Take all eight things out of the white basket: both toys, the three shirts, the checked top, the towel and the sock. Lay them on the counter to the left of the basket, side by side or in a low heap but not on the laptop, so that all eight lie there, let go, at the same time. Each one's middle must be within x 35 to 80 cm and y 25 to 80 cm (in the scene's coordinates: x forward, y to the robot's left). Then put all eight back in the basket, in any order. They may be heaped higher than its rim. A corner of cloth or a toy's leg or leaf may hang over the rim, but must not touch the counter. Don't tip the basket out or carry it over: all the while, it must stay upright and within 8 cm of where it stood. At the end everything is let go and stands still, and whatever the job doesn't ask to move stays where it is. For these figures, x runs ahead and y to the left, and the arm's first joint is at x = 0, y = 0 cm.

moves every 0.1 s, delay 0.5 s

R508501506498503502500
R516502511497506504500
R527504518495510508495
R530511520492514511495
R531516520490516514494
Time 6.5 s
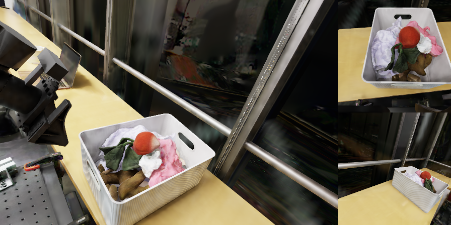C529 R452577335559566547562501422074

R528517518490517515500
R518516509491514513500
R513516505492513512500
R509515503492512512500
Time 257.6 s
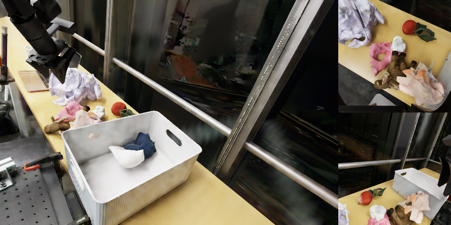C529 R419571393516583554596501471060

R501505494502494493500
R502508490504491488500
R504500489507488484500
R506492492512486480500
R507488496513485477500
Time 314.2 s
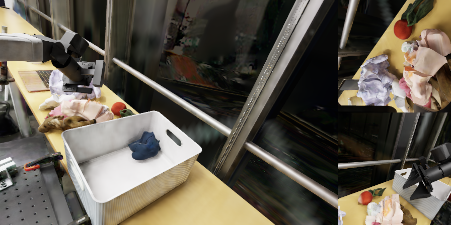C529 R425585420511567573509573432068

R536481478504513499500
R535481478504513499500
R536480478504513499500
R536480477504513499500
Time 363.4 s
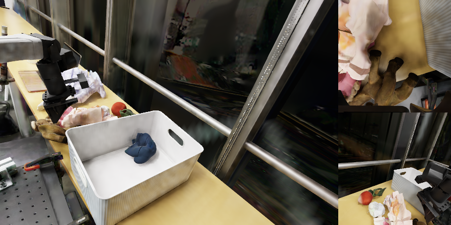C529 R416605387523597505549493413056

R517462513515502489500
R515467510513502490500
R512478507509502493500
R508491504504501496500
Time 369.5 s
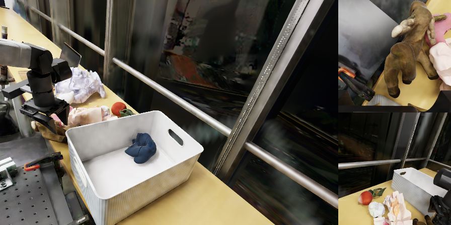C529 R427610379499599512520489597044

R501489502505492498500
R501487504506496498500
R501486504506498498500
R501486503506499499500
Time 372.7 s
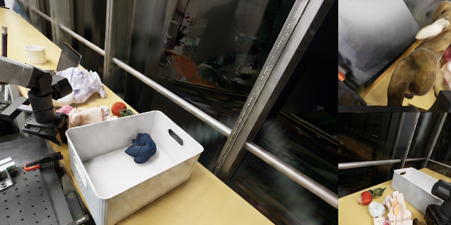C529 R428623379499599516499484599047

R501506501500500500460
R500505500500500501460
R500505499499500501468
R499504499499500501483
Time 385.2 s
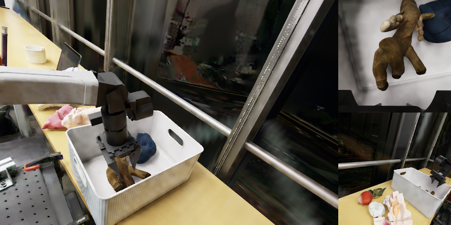C529 R491602340516598514583479552043

R466475532520521502500
R464479535519519504500
R467482533517516504500
R468485534516515506505
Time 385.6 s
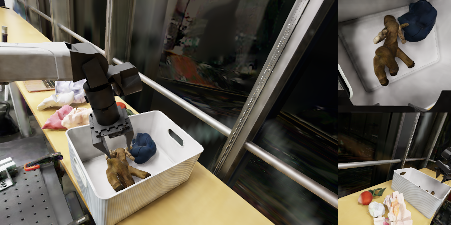C529 R485589342524594523589469534050

R468488533515514507505
R466489534515514507500
R473489526512510505500
R472488526512510506500
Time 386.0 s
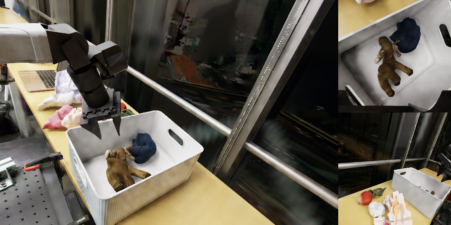C529 R474583352528590534594467510050

R472487527513511507500
R467487532514511508500
R473487527512508506500
R472487528512508507505
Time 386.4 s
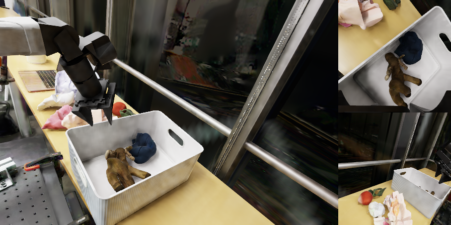C529 R467582361527588539596472498055

R471487528512510508505
R468487533513511510500
R474486528512508508500
R474486530512509508500
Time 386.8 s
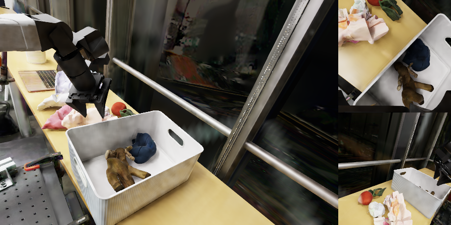C529 R459582369525587543597478488055

R474489532512510509500
R470490537512511511500
R476493532510508509500
R475497533509508510500
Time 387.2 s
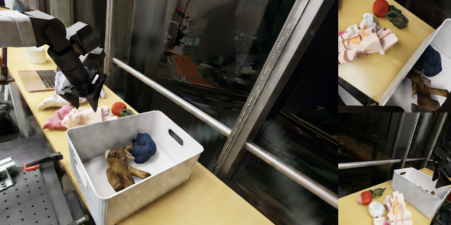C529 R450582377522585548597487479060

R475501532508509512500
R471502537509510514500
R475501531507507511500
R473502532507507511506
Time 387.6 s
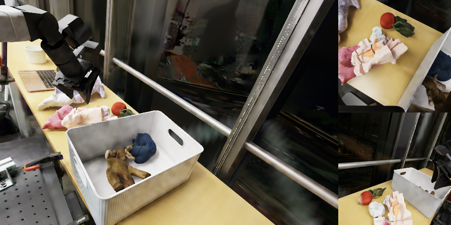C529 R440579386519582554595498470060

R472502533508508512506
R469503537508509514500
R474503531507507511500
R474505531506507512500
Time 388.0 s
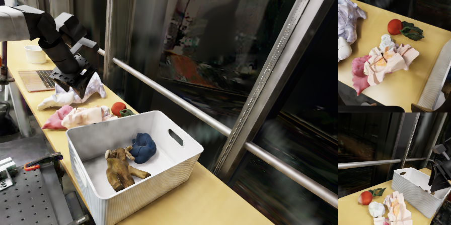C529 R434580393516581557593507464060

R472506531506508512500
R469508536506509514500
R474507530506506511500
R473507530505507511500
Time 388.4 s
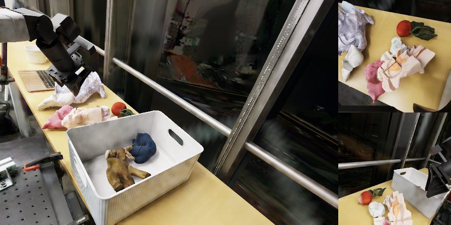C529 R425582401512580559589518458066

R473507530505507512500
R469511535505508514500
R474510529504506511500
R472510529504507512500
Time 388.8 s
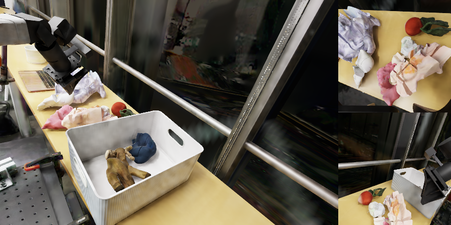C529 R417585408508579561584528453066

R473507528504507512500
R474505530505508512500
R475505529505507511500
R478505524504506510505
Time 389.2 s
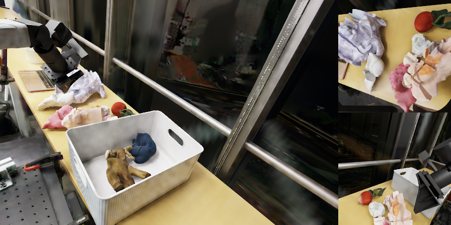C529 R409589416505578563578537449066

R482504521503505508505
R486502518503504507500
R488500516503503506500
R489501513502503506500
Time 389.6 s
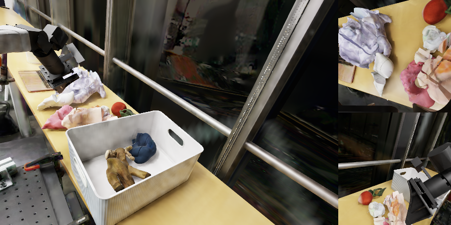C529 R401593424501577564570546444066

R489501513502502505500
R488502512502502505500
R488504511501502505500
R489503510501501504500
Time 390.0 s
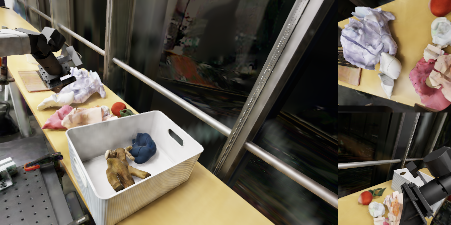C529 R397595427499576565565550442071

R492502509501501503500
R494501506
R495501505
R496501504
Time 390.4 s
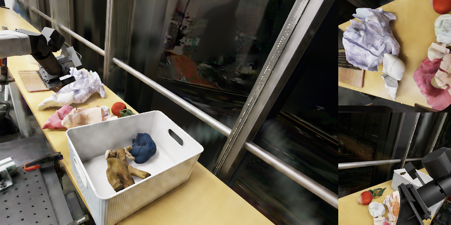C529 R395595430499575566562552441071

R496501504
R496501504
R496501503
R497501501
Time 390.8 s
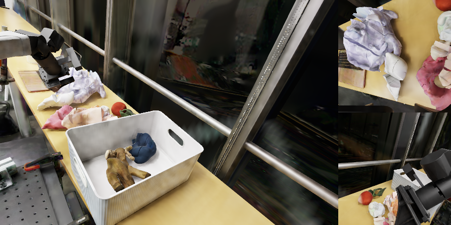C529 R394596431498575566560553441071

hold
hold
hold
hold
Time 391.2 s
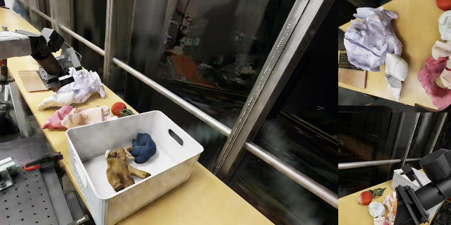C529 R393596432498575566560554441071

R499503501501495498500
R498505502502491495500
R497509504502486491500
R496513505502482488500
R494517506502479486494
R493516507503477485494
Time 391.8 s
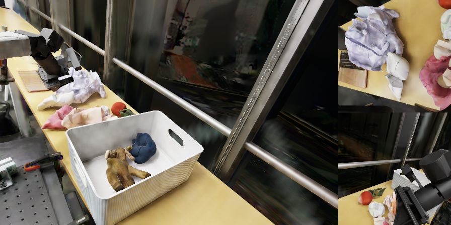C529 R392596432497575567560555441071

R493511508505476485500
R494506509507476485500
R495504509508476484495
R495505510508476484500
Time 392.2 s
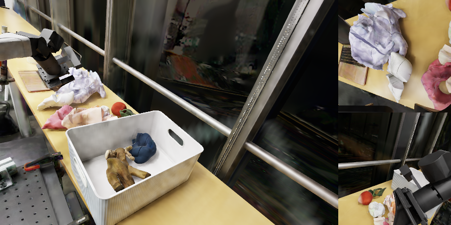C529 R391599434493574567571551451066

R494507510508476484500
R494510510508476484500
R494511509508476484500
R494511509508476484500
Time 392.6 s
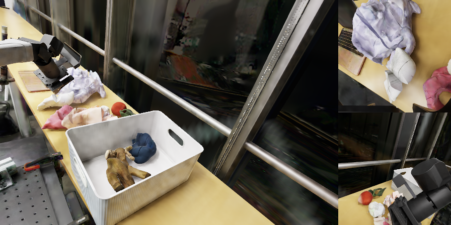C529 R389603435488573567584544467063

R494514509508476484494
R494518508507476484494
R494523508507477484500
R494526507507477484500
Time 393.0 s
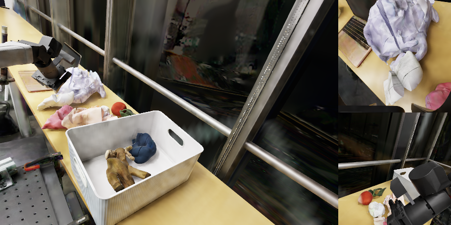C529 R387605437483570569594534489060

R493532508506478484495
R493534509506480485500
R495528507504485489500
R497526505502489492500
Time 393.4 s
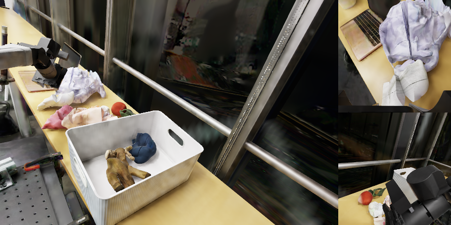C529 R385607441476566571597519515055

R499522504501493494500
R500519504501495496500
R500518504500497497500
R499514502500497497500
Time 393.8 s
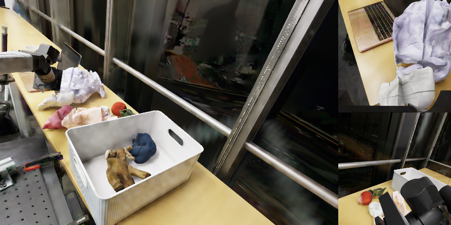C529 R383615443471566570594506533050

R500514502500498497500
R500513502500498497500
R500515502499498498500
R500518501498499498500
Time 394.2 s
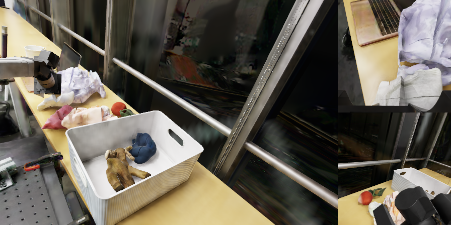C529 R382620444470566569593503537050

R500519500498499498500
R501519498497499497500
R501519497497499497500
R501519496496499497460
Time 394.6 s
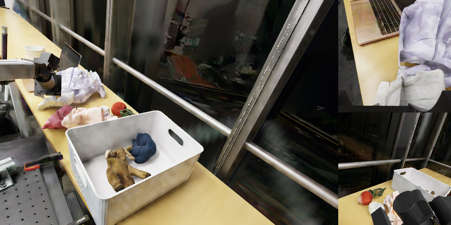C529 R382621445470566569592502538050

R502519496496499497460
R503519496496500497464
R504518496496500497468
R503517496496500497468
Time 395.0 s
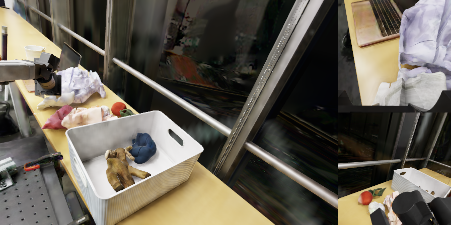C529 R382621446469564570592502539050

R503517496496500498468
R502516495496500498490
R502516494495501499490
R502515494495501499490
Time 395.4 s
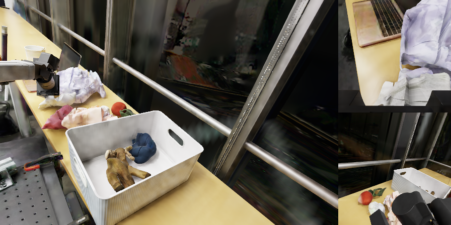C529 R381622446469564570592502540033

R502515494495501499490
R502515493495501499490
R502515492495501499490
R502515492495501499490
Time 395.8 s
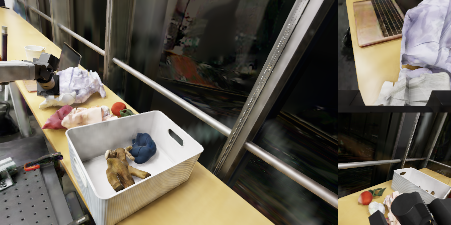C529 R381622447469564570591500541033

R502515492495501499490
R502515492495501499490
R502514492495501499490
R502515492495501500490
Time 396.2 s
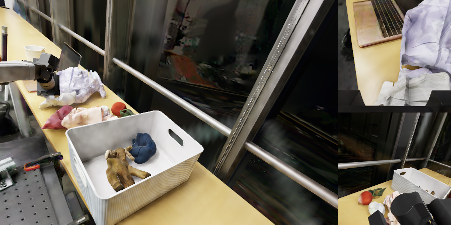C529 R381622447469564570591500541032

R502514492495501500490
R502515492495501500490
R502504491496502500490
R503494489497502501490
R504477486499503501490
R505459483501503502490
R505438480502504503490
R506417481505504504490
R503419488508504504490
R503422496511503504490
R503426503514503504490
R503429507515502504490
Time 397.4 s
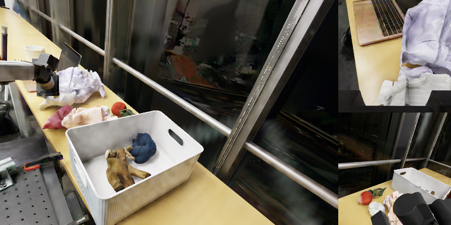C529 R381622445469565570591500540032

R506409504517503505490
R506407505518503504490
R505410505518502504490
R502421507517501503490
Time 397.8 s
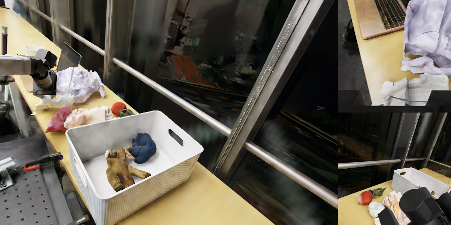C529 R382619439471570565592502539032

R502414502516501504490
R500423502515501504490
R500424502515501503490
R500424505516500503490
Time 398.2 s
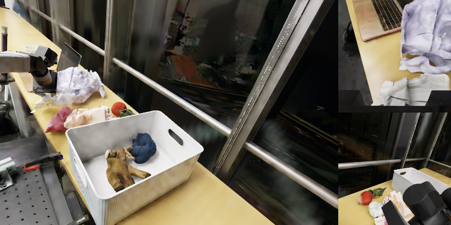C529 R383614438472569567593503536032

R499427506516500503473
R511414498517503503480
R511416497516503502500
R500500500500500500500
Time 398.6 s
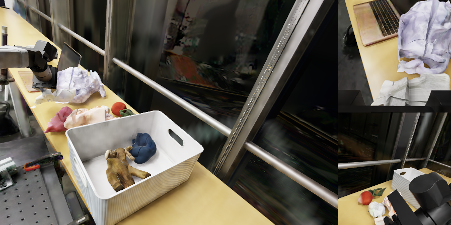C529 R384609437472568568594503535030

R500500500500500500500
R497513500
R496505499
R496494500
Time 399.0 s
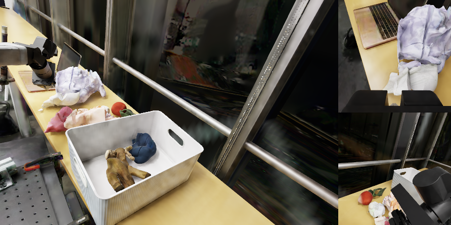C529 R386601437473564572594503533000

R496491501
R497491501
R497491501
R497491501
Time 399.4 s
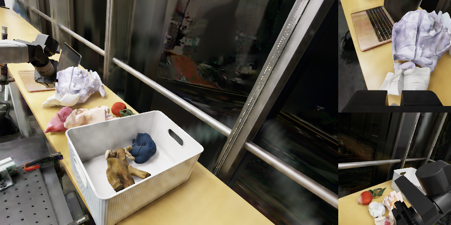C529 R388603437474565571595503531000

R497491501
R498491501
R500490502
R501490502
R501490501
R506484492501504499514
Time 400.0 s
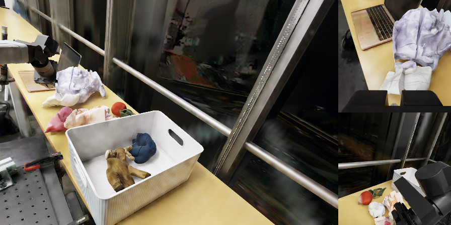C529 R387603437474566571595503532000

R511479483498509498510
R518477473495514497522
R523478467493518497508
R521489469491516498508
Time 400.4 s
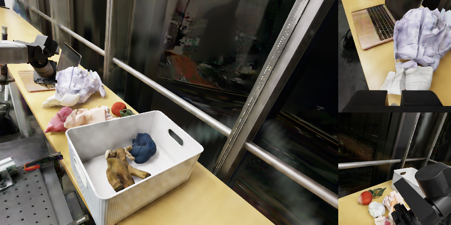C529 R387603437474566571595503532000

R524497466489518499510
R526503463487519499513
R525510464486518499506
R530507462486520500509
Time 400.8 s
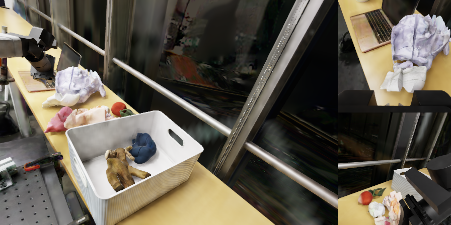C529 R389593432481565574597501525026

R532504460487522500511
R528506464488519500505
R529506461488520500507
R529507461488521501509
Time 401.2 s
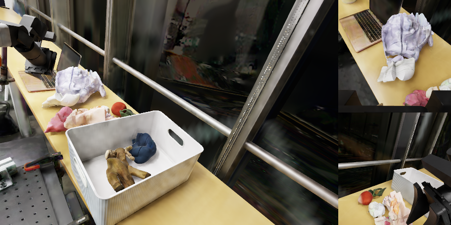C529 R393588423492569572599500511035

R525509465488518501500
R525510467489518502506
R523511469490516502508
R521512470490515502500
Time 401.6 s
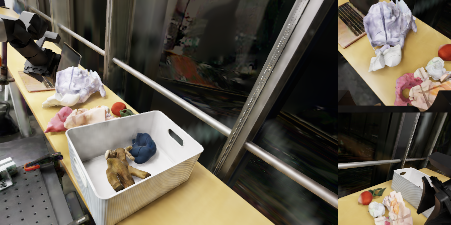C529 R399586416503573568600500496048

R519510473491514502500
R514509480492510501500
R512509482493509501505
R511509483493508501505
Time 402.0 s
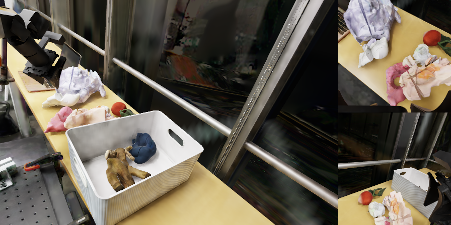C529 R406585407513578562598501479063

R512509482493508501500
R513508482494508501500
R512508482494508501500
R512508483494508501500
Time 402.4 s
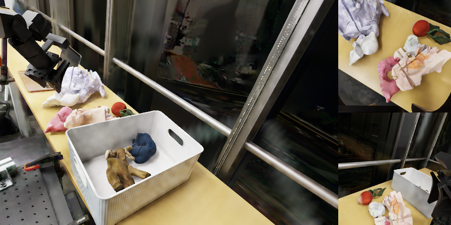C529 R410586402517580558595501470063

R510508485494507501500
R508508487494506501500
R507508489494505501500
R506508490495504500500
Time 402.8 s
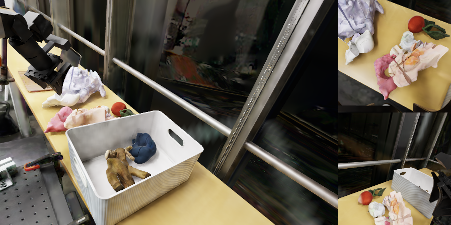C529 R411586400519581555594501466066

R506507492495503500500
R506507492496503500500
R505507493496503500500
R504505496497502500500
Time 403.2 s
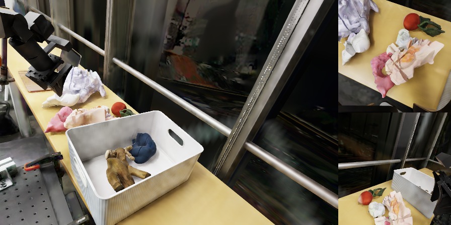C529 R413586398521582554593501462066

R502505498
R500504500
R500503502
R500503502
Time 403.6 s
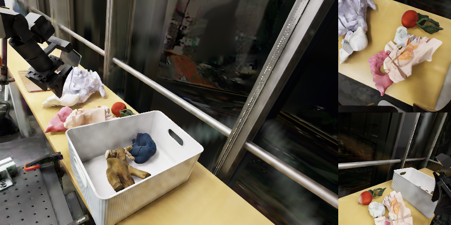C529 R414586397522583552592500461066

R500503502
R500503502
R500502502
R500503502
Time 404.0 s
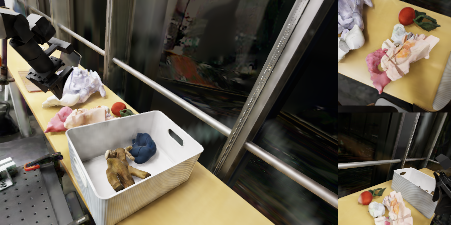C529 R414587395523584549591499459066

R500503502
R500502502
R500502502
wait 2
R500498501
R500498501
R500498501
R500498501
R505499503501504500500
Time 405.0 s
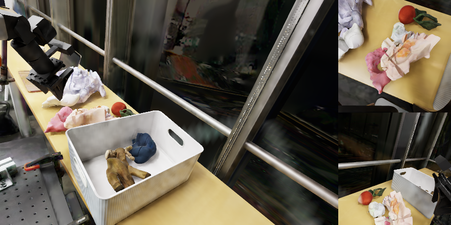C529 R414588395523584549591499459066

R511501505501508500500
R518503508501514500500
R524506509501519500500
R528508508500522500500
R527508506500523500500
R520506502499518500500
R516505499499516500505
R513505498498514500505
R513505499498513500500
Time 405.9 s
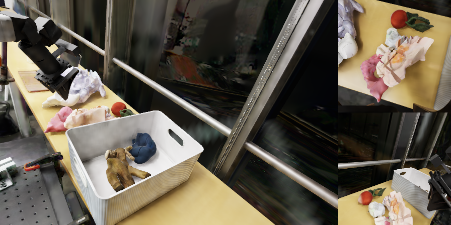C529 R420589400530583547584501446066

R513505499498511500500
R509506496497508500500
R508505495497507500500
R507504496498507500500
